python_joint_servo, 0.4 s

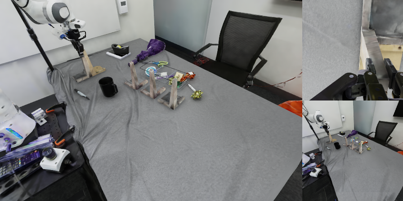R joints 10 15 28 -129 -10 143 37, 426 343 176, 0 3 -100, -12 99 3, 19. Camera 263 -713 611, 40 62 -68, 81 -59 -6
arm.servo_j([0.175, 0.268, 0.492, -2.244, -0.181, 2.497, 0.648])
arm.gripper.move(0.019)

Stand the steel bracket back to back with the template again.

arm.servo_j([0.175, 0.274, 0.492, -2.239, -0.183, 2.493, 0.648])
arm.gripper.move(0.006)
